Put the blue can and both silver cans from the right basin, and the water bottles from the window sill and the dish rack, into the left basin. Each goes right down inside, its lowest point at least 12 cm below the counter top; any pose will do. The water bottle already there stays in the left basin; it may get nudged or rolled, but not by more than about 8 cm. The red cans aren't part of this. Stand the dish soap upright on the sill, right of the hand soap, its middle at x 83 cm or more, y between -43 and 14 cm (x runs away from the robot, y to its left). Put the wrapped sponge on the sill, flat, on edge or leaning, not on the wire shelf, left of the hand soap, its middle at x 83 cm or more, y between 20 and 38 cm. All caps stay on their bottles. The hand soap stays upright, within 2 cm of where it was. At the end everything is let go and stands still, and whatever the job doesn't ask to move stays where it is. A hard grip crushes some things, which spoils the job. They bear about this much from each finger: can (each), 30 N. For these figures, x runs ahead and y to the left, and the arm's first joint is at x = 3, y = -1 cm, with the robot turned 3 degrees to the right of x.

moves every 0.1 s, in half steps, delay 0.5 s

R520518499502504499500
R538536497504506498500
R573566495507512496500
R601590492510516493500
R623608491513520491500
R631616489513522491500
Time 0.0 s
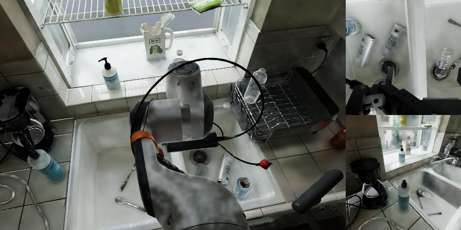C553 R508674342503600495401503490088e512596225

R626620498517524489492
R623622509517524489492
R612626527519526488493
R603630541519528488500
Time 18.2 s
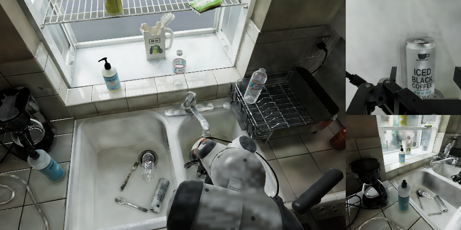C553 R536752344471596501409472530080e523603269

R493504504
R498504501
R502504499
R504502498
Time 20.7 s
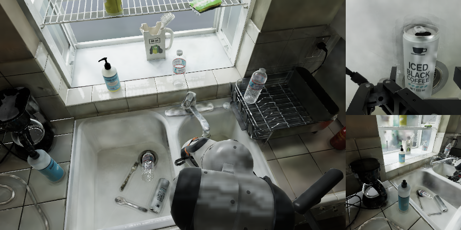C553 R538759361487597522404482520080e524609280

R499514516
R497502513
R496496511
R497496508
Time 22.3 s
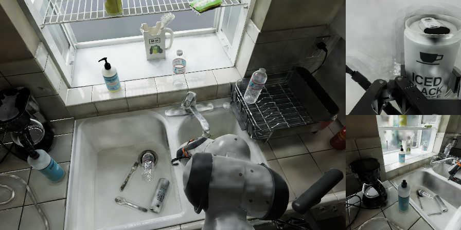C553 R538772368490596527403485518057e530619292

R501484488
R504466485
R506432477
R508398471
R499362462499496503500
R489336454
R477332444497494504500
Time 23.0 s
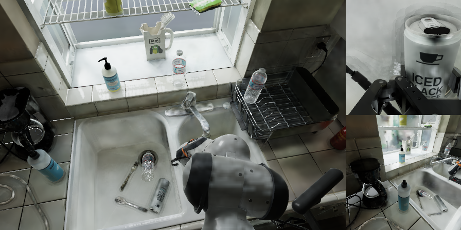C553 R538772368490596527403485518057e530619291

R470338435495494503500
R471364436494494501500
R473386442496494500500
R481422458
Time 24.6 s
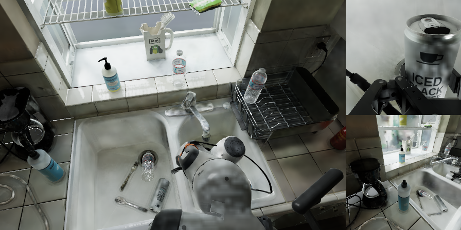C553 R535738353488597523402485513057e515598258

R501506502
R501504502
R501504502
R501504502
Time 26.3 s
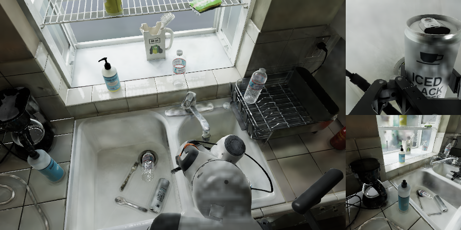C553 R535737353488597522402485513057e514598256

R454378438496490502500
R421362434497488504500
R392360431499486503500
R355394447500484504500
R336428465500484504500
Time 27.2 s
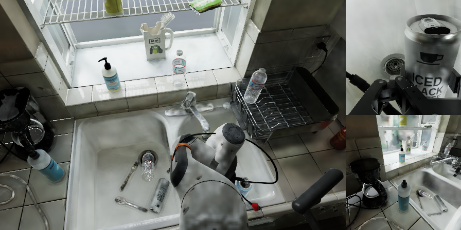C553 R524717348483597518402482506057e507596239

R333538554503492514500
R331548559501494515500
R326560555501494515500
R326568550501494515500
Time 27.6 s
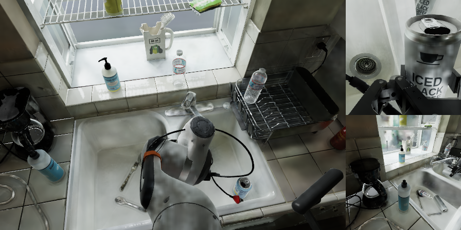C553 R499711347481597516402481498057e504596230

R329578538501494515500
R334586529502496513500
R343596516503496510500
R349606506504496507500
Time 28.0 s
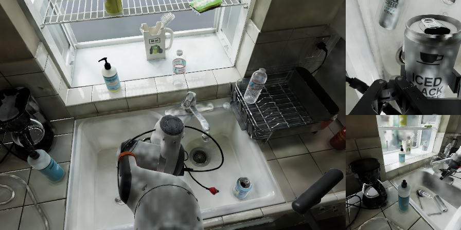C553 R476715353477596516403478493057e503596240

R361614495503496505500
R371618488504496503500
R381626485
R387630484505498502500
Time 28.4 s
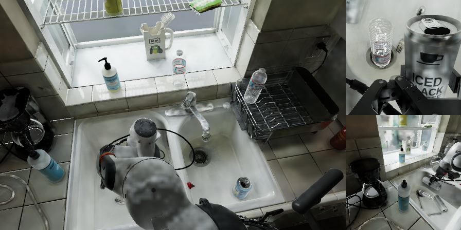C553 R451726357472595516404473489057e502599257

R400634487
R410636489505498502500
R437630498
R459622507
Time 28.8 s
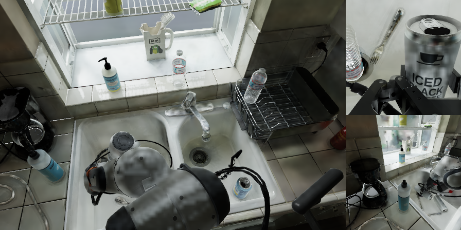C553 R431743355470594517405472486057e496606275

R479604512
R492586515
R496562515
R496544511
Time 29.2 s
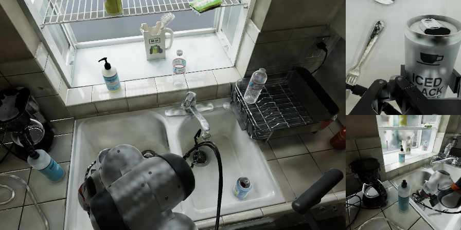C553 R416763351470594518405472485057e484618287

R495522509
R497510504
R501508497
R501508497
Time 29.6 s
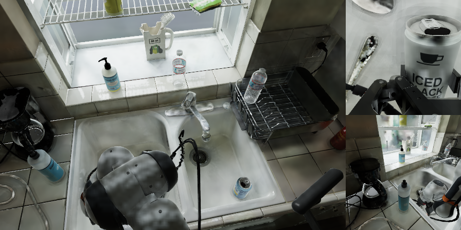C553 R413780351470594518405473485057e476630295

R501508497
R501508497
R501508497500498500523
R501508497500498500523
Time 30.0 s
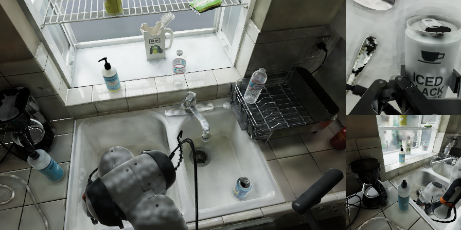C553 R412783352469593519405472485057e475634297

R501508497500498500522
R500502500502498499510
R498492505
R498488505
R500488504
R503490501
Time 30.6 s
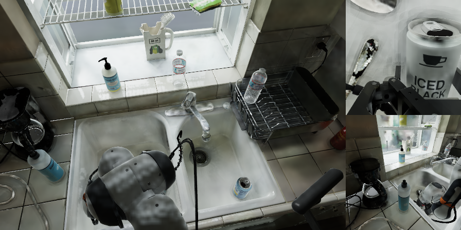C553 R413784352470593518405472485075e475635298

R504492498
R503492496
R503492496
R504494496
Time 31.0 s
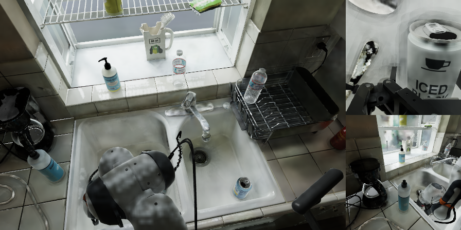C553 R412785352469593519405472484080e474636298

R504496496
R506498495
R507500492
R505500493
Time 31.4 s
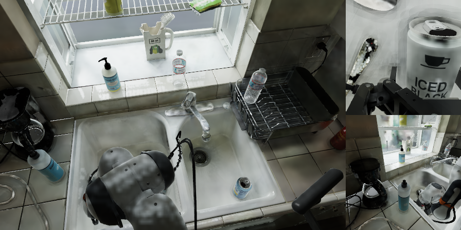C553 R412785353469593519405472483080e474636298

R504500494
R503498496
hold
hold
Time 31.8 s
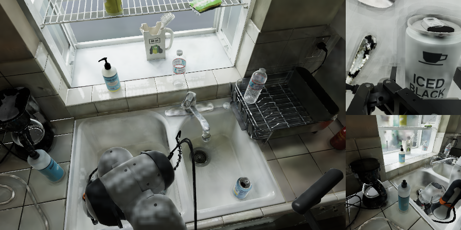C553 R412784353469593520405472483080e474635298

hold
hold
hold
R507476496
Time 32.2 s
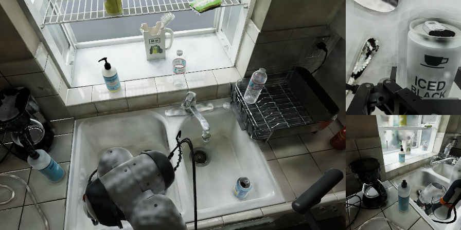C553 R412784352470593519405473483080e474635297

R516452492
R536408487498506501500
R553374481496508500500
R578350482493520499508
R594336482490528498508
R609336486488538499508
R613340489487542497500
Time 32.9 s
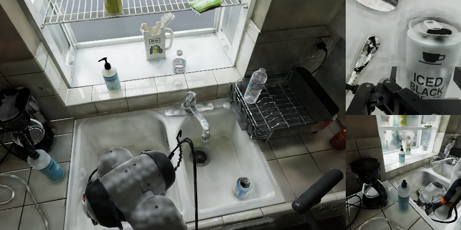C553 R413781352470593520405473483080e476632296

R615352492487546497500
R614360497487548497500
R622370498487548497500
R629378499489550496500
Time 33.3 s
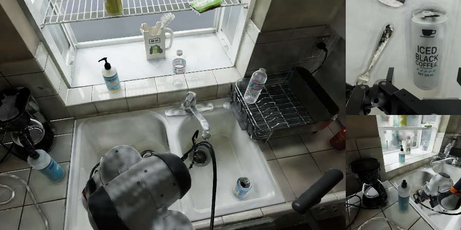C553 R423762352473594519404474492087e484617285

R640390495491550495500
R651402494493550495500
R664418488494548492500
R670430483496546491500
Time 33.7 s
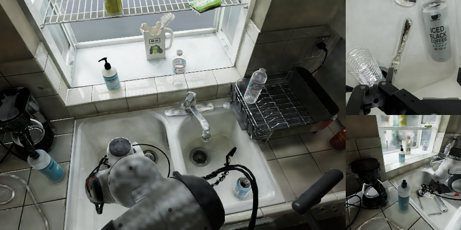C553 R440740351479596517404476515087e496602266

R673446479496544491500
R674456476497542490500
R675466476497542490500
R678470477497544490500
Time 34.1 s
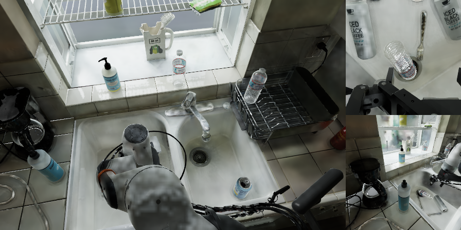C553 R461724349484598515411479541087e505597249

R682474479496546488500
R684476485496546488500
R687478490496548488500
R687480494496550487500
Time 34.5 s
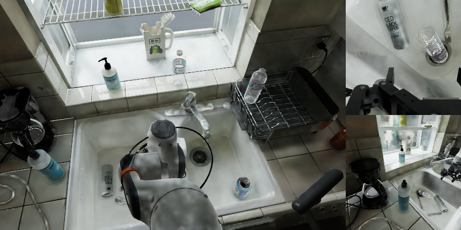C553 R486717344489599512422484560087e511596235

R687484499494552487500
R688486505493554486500
R690494513493554486500
R695506520491554487500
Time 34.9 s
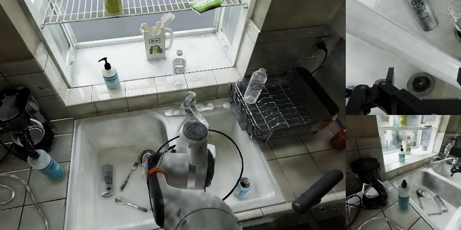C553 R511715339494599510437489577087e513596227

R692540523488552486500
R689568525487548487500
R660598530488538486500
R636618535493528486500
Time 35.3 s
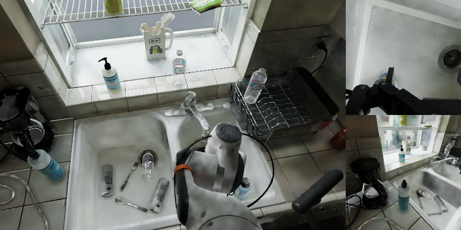C553 R536714335499600508459492591087e512596227

R600610535493516486500
R572596533496508487500
R553558534496502488500
R543526532499500489500
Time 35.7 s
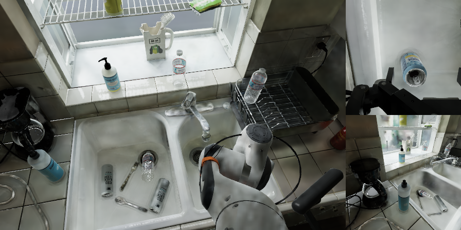C553 R559718332502600504484497599087e515596235

R539506530502500490500
R537496529502500490500
R534496528502500490500
R532498524502500490500
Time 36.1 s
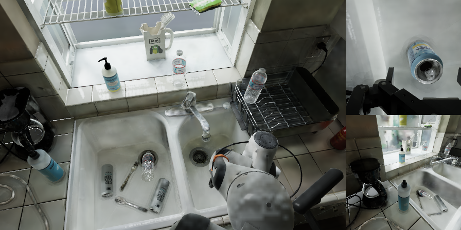C553 R570734333505600500493501600087e520597251

R529500522503500492500
R521506514
R512508507
R504508504
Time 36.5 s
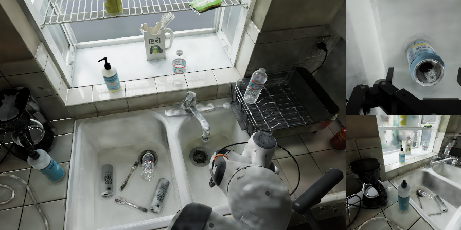C553 R571736334505600499493501600087e521598255

hold
hold
R496496500
R496494497
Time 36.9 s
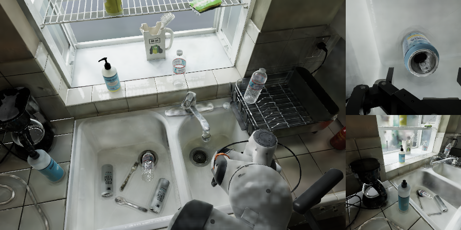C553 R575735336509600501494500600087e521599256

R498494496
R498494496
R498494496
R498494496
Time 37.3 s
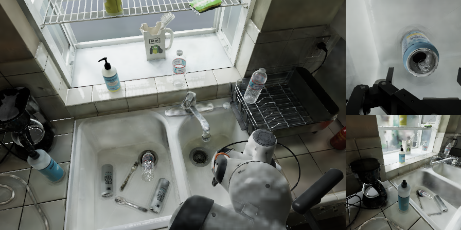C553 R575736337509600500493501600087e522599258

R496496497
R496496497
R496496497
R496498497
R496498496
R497500495
R497502495
R497502495
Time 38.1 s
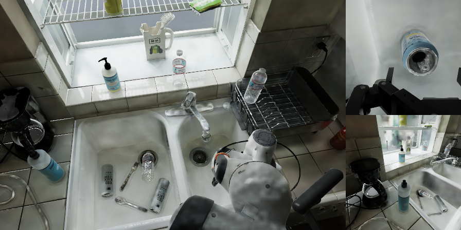C553 R575736337509600500494500600087e522599258

R497526495497502499500
R497548495499504498500
R501574497
R508598503
R514606506
R518604509
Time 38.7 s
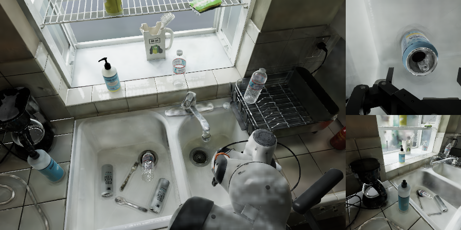C553 R575736337509600500494500600087e522599258

R517588512
R516570514
R513544518
R514526520
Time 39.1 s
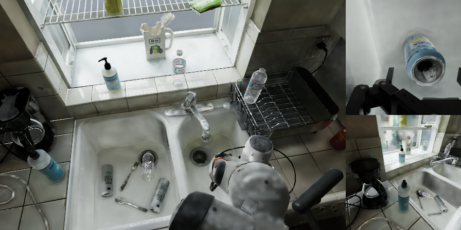C553 R574743335510600500494500600087e523600261

R512516521
R512512521503506501500
R512514519
R509514518
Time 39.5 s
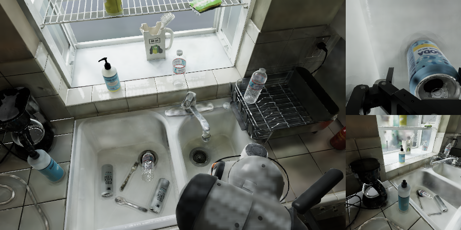C553 R575754334511599499494501600087e526604270

R508514516500504500478
R506514513500502500478
R504512507500500500479
R500506504500500500494
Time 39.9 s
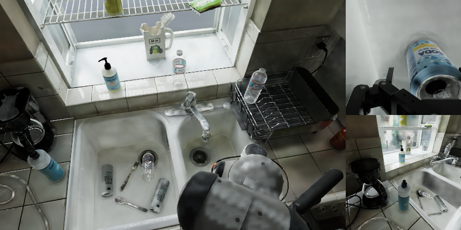C553 R575755334511599499494501600087e526605271

hold
R498502496
R498502496
R498502496
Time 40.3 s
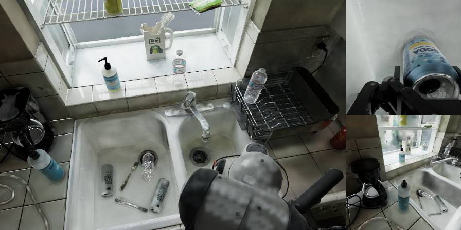C553 R576756336511599500496501600069e527606273

R498502496
R498502496
R498502496
R498482496
R496462497
R494428496
R491392495
R471358496500492500500
R454336496502486499500
R436338492501480497500
R426348485501476497500
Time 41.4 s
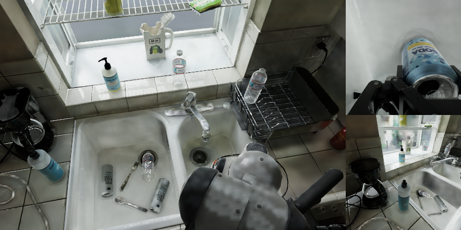C553 R577756337511599500496501600066e527605273

R429376477500476496500
R436400474500478496500
R461434470499484494500
R480458470499488494500
